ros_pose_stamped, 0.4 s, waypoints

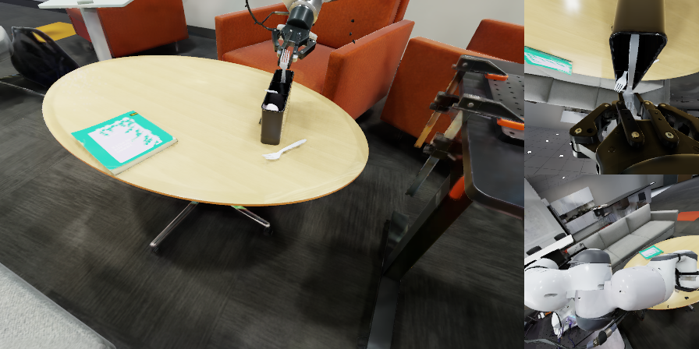R 628 -79 169, -6 85 -53, -97 -17 -16, 24. Camera 354 616 443, 31 -65 -70, -89 -45 2
pose: {position: {x: 0.6278, y: -0.0785, z: 0.1685}, orientation: {x: -0.694, y: 0.533, z: 0.321, w: 0.363}}
gripper: {position: 0.0243}

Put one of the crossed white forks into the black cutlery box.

pose: {position: {x: 0.6299, y: -0.0838, z: 0.1407}, orientation: {x: -0.700, y: 0.530, z: 0.323, w: 0.353}}
gripper: {position: 0.0004}
